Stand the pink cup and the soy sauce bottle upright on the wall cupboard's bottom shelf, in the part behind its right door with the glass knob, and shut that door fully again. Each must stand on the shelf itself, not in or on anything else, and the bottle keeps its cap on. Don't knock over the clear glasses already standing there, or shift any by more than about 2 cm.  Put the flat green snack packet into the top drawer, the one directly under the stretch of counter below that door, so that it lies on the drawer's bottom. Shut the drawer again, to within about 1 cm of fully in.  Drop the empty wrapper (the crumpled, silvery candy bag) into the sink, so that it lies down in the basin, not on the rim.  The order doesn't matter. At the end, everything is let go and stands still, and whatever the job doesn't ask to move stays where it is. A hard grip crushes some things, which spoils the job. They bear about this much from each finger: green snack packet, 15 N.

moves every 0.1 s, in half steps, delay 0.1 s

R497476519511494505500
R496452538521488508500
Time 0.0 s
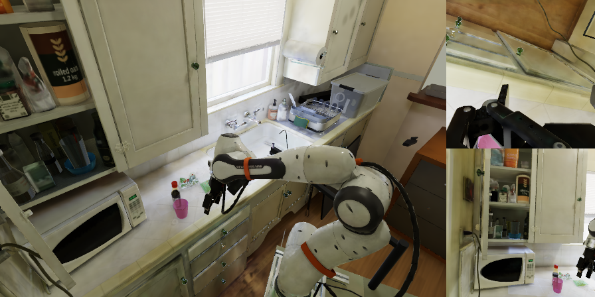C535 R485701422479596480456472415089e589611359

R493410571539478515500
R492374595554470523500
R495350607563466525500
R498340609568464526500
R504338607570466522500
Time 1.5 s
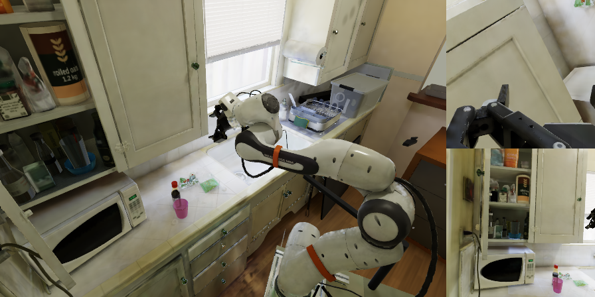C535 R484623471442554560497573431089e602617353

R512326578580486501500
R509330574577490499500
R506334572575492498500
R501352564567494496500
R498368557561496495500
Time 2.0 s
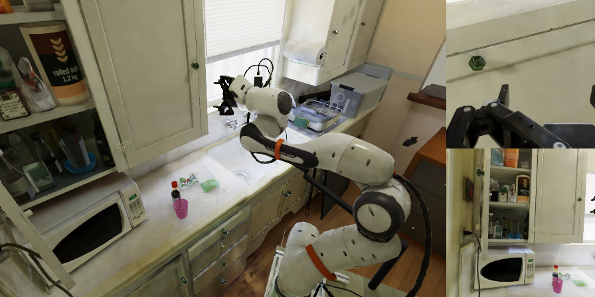C535 R488589485435516575498597477089e600616357

R495398545547498495500
R493420535536498496500
R492448525522500496500
R492468516515500497500
R493480510511500496500
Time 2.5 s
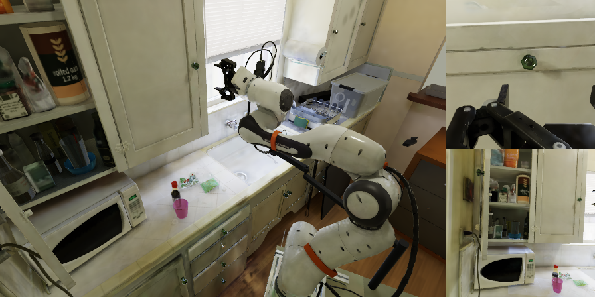C535 R489577490435502576499600496089e597615362

R494486508508500497500
R494488508506500496500
R494488508506500496500
R495490506
R495492504
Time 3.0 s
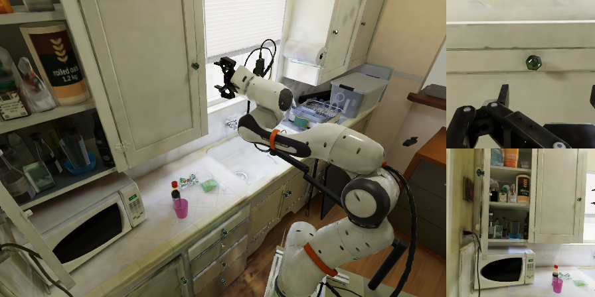C535 R488575490434501576500600499089e596614363

R498496504
hold
hold
hold
hold
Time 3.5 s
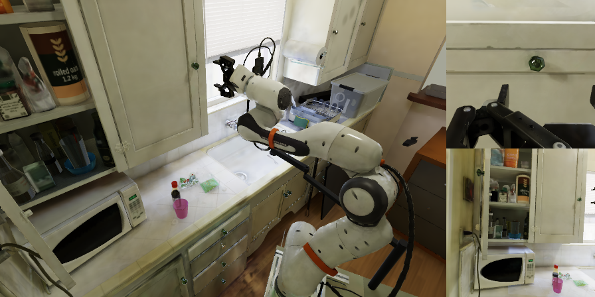C535 R488575491435500576501600500089e595614366

hold
R481500520499500502489
R462500539499500502489
R432498573499500502474
R408496597499500502483
R403492603499500502475
R408486597502502501484
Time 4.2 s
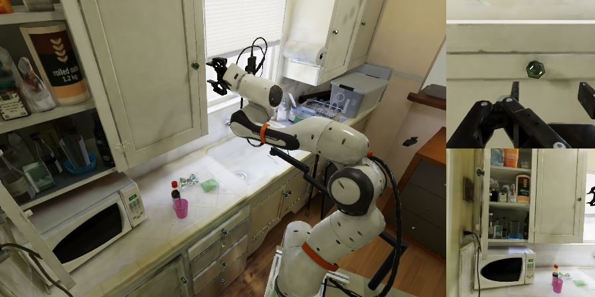C535 R480576500434501575500600499063e589612373

R430480576502502501493
R450478558
R476480537
R494484521
R503490513498502504460
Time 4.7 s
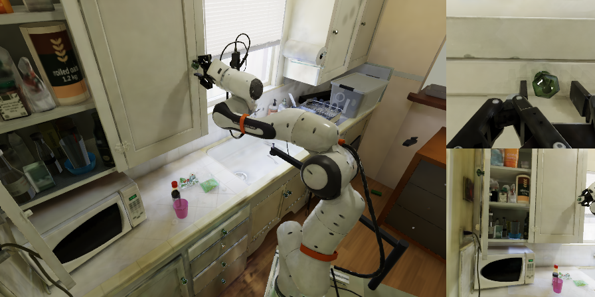C535 R468575511434500575501600501052e576611384

R504496509498502504460
R505500507496502503463
R504502506496500503472
R513498488498502504481
R523498473498502504481
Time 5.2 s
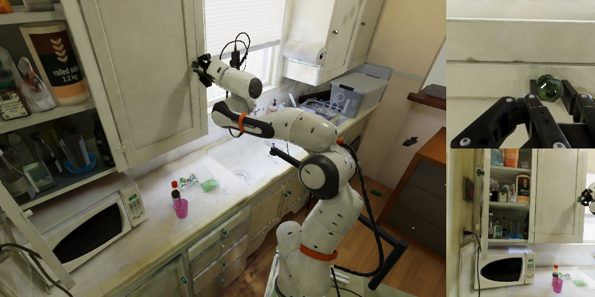C535 R468575512434500575501600501031e575611383

R544498439498504504481
R561498412498504504490
R570498385497506505490
R574498367497504505490
R573498353497504505490
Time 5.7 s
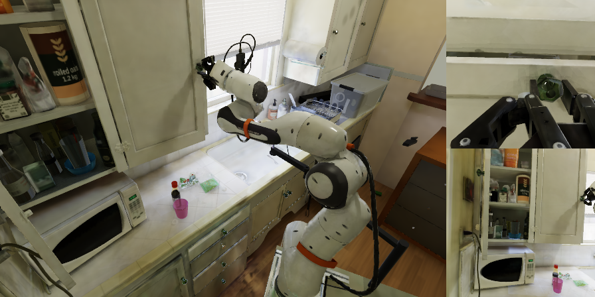C535 R474575503437500578502600501031e579609373

R568498344497502505490
R560498338497504505490
R551498333495504504490
R541498330495506504490
R534498331497506505490
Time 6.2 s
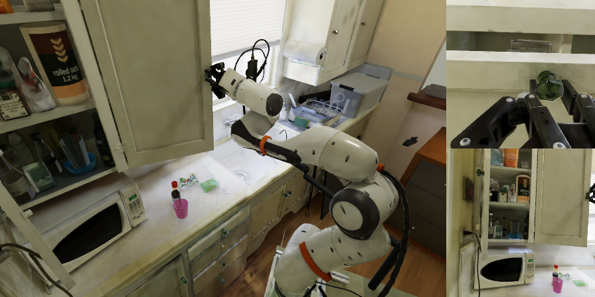C535 R483575481440501580502600501031e588612352

R524498330497506505490
R514498332499506506490
R504498334499508506490
R496498336499508506490
R486498338499508506490
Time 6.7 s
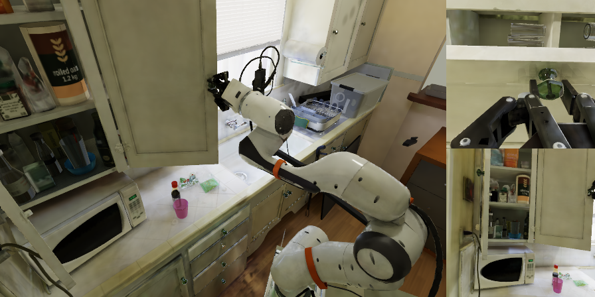C535 R486575452442502582503600500031e596622330

R479498343501508507490
R469496350501508507490
R463496356500510509490
R457496364500510509490
R452496370498510508490
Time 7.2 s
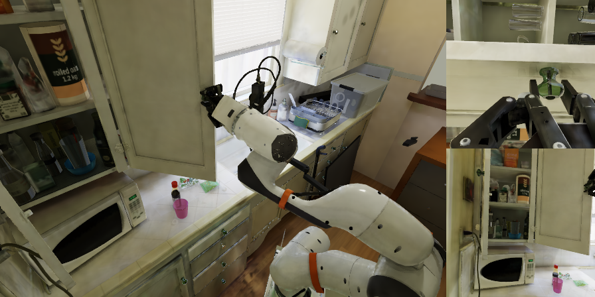C535 R481575428445501583504600501031e598630318

R445496378498512508490
R443496388495514509490
R436496396495514509490
R434496401495516509490
R434496413495516509490
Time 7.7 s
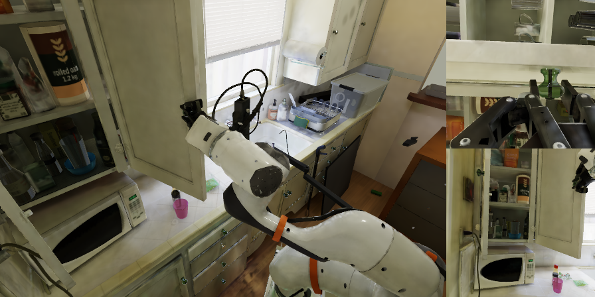C535 R469575404446500584504600502031e595635311

R435496420495514509490
R447496437495514509490
R459496452495512509490
R477496470495510509490
R490496484495508509490
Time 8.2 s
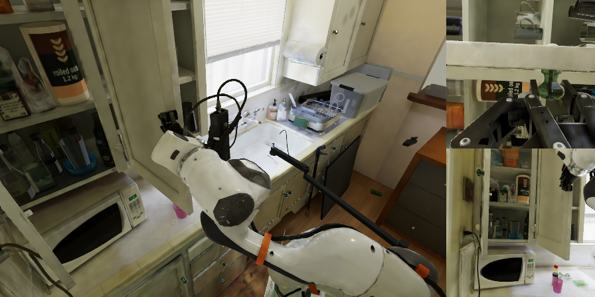C535 R457575391450500586504600502031e588635307

R498496490495508509490
R501496494495506509490
R501496494495506509490
R501496494495506509490
R501496494495506509490
R501496494495506509490
R501496494495506509531
R501496494495506509531
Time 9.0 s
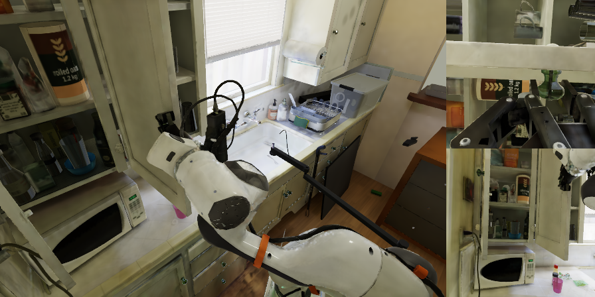C535 R456575390450500587504600502031e587635307

R515496465495506509531
R533504445497508505522
R555518436493508505522
R573530436487508507513
R589546480474510516508
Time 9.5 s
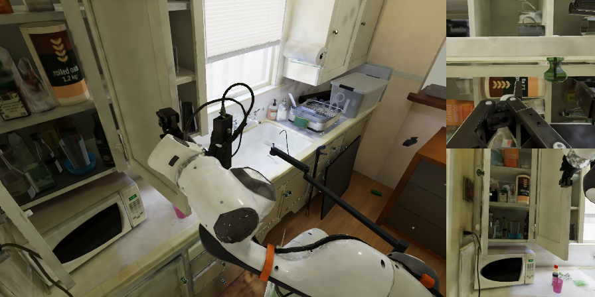C535 R461572381451500587498600499064e589638305

R596558522463510524500
R604574582447512534507
R608588622437512540508
R593600644430514545517
R574608650428514549511
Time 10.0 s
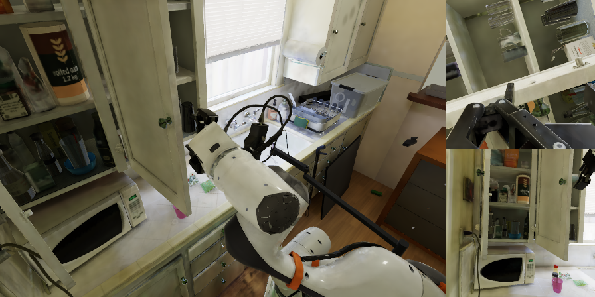C535 R479578387454515588477593472079e598643305

R546616647428516549509
R525618645428518549500
R498618645430518550500
R479614651429520551500
R464612654432522551500
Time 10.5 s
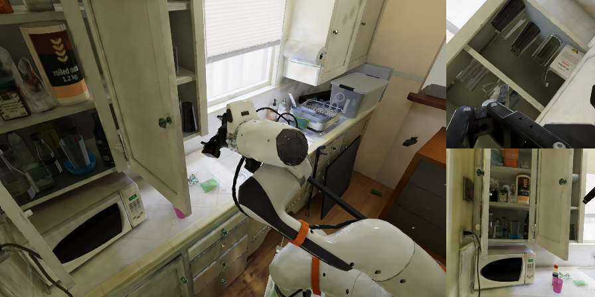C535 R487595413453540579446558439089e600639310

R456612657433522549500
R453602640441520542500
R453592624448518536500
R460574592460514527500
R467560569469510520500
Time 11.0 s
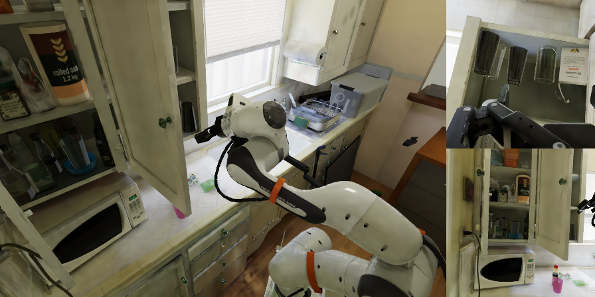C535 R480612439447555565427508433089e592627319

R479538541483506512500
R487524520491504504500
R493518510
R495516504
R495518504
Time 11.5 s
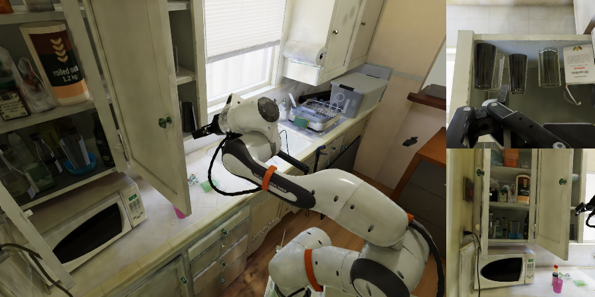C535 R478615443446556562424499435089e590623323

R495520504
R495520504
R495518504
R499514502
R500510500
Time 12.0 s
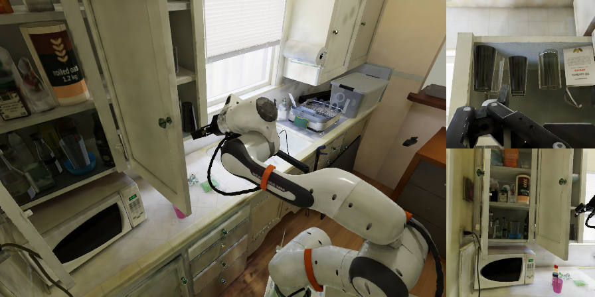C535 R478616444446557562424499435089e589622324

R503504499
hold
hold
hold
hold
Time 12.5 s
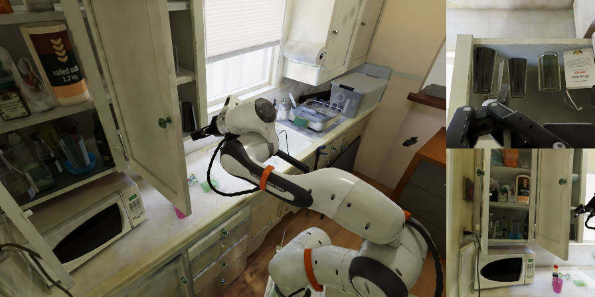C535 R477617444446558562424500434089e589622324

hold
hold
hold
hold
hold
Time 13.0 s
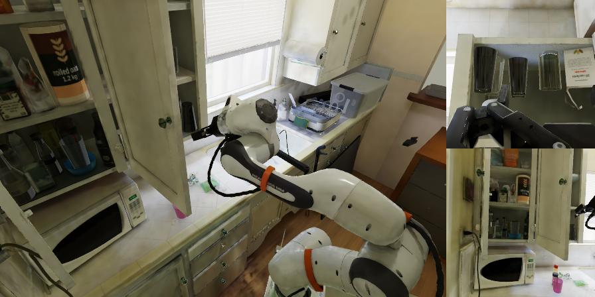C535 R478617444446557562424500435089e590622324

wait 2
R501528512504490500500
R505554521507482499500
R508602533513468497500
R508636538515458497500
R502660535513452497500
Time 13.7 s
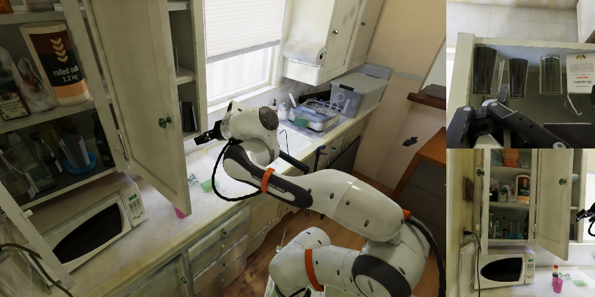C535 R480628450442554561431505428089e594622328

R494672530511448496500
R482676522509448496500
R472676519506450496500
R462676512505454496500
R457674510501456494500
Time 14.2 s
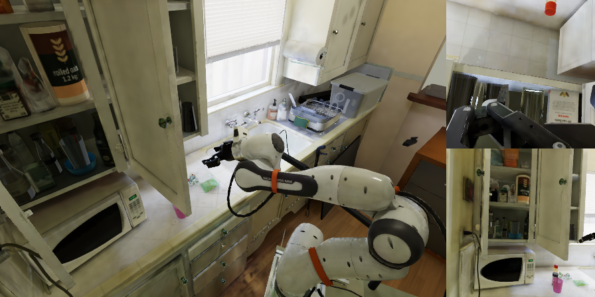C535 R481657457429553547451511414089e606622346

R450672506498460495500
R448672505496462494500
R441672501492466494500
R438672498490468493500
R436666494488472492500
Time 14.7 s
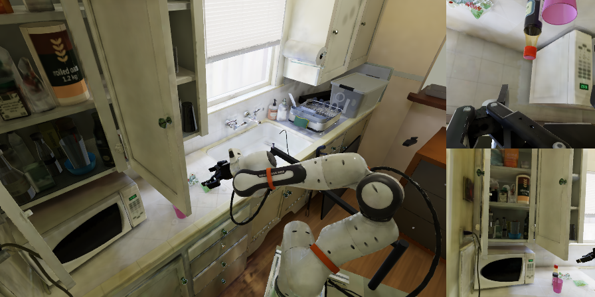C535 R476690458423556529470509405089e610623375

R434658493489474490500
R438632498491478491500
R443612502491482491500
R452582507494486495500
R461562510497488496500
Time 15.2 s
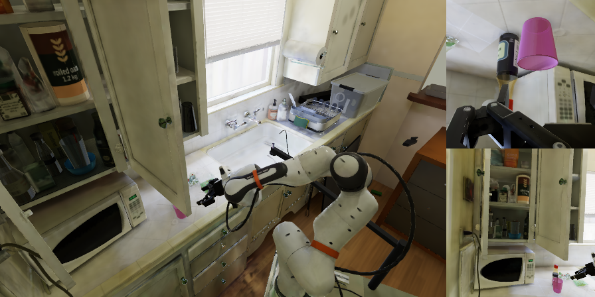C535 R467718455423562514483500402089e603628400

R470536511501492498500
R477516511503494499500
R479504510503494499500
R482502509503494499500
R482502509503494499500
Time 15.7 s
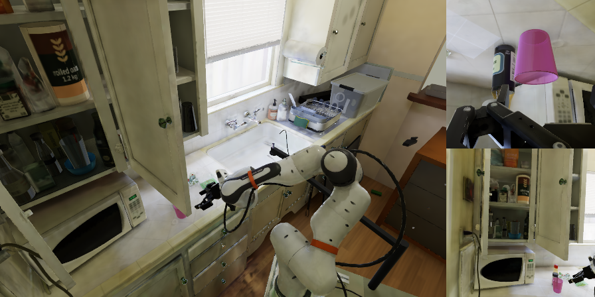C535 R465723455423563511484499401089e599630407

R483502507503494499500
R486502506
R489504504
R495504502
hold
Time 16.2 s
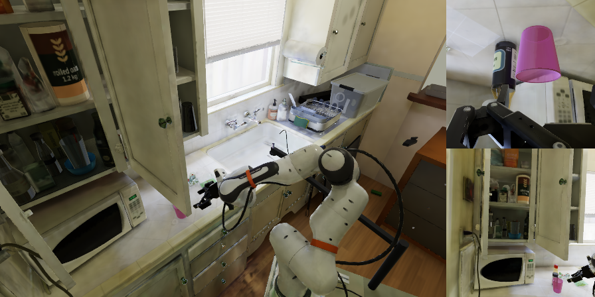C535 R463723456423563510487500401089e598630408

hold
hold
hold
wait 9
R480518503
R457538505
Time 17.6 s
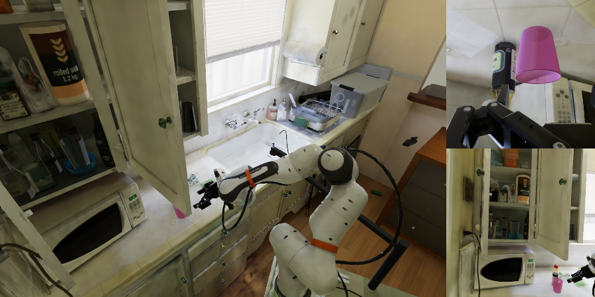C535 R463724457423563510487500401089e595631411

R425564511
R397576517
R391572516
R395564516
R415548517501502507500
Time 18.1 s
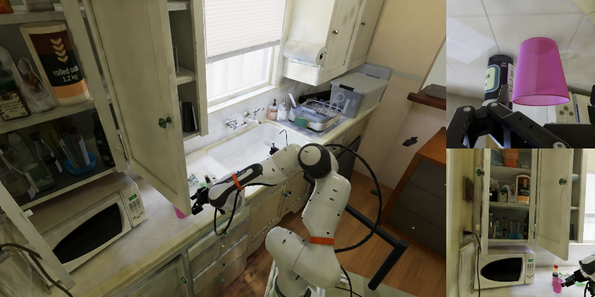C535 R451736457425566509488500401089e584635421

R434538520501502507500
R457522518501504507500
R471512517501504507500
R480504512503504508500
R481500511503502508500
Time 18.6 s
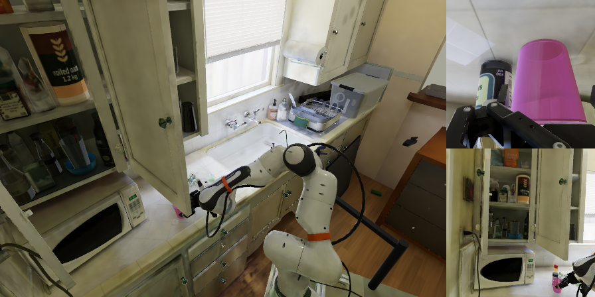C535 R444742459425566509488499401089e575640428

R482498509503502508460
R483498507501502507460
R484500505502502505463
R487500503501502503473
R491502500501500503478
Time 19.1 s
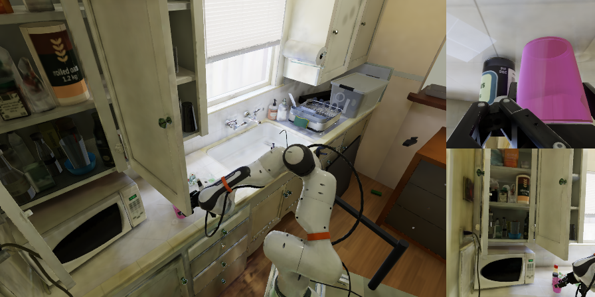C535 R442742460423564510487500401071e575642429

R496502500500500500478
R506474496500500500478
R512444495
R531404484
R554374474
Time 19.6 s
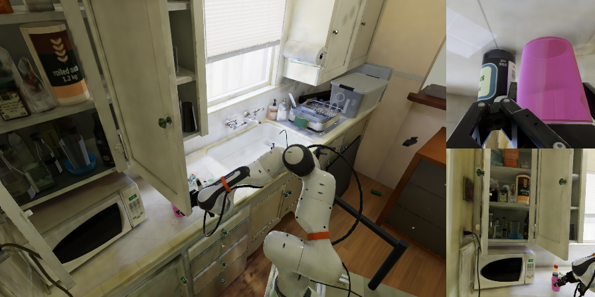C535 R440736460421560511487500401071e578640426

R575358480497508492490
R589358489496516487490
R587372506496524482490
R579388518493528478490
R567402527491532478490
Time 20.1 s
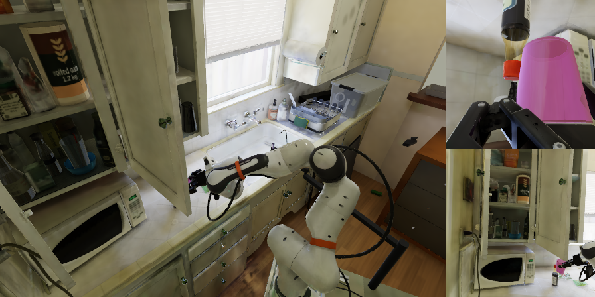C535 R449699466418554519478501402071e590626407

R556410535489534477490
R540412545489538478490
R525416553486542479490
R509424558484546478490
R494432564483548480490
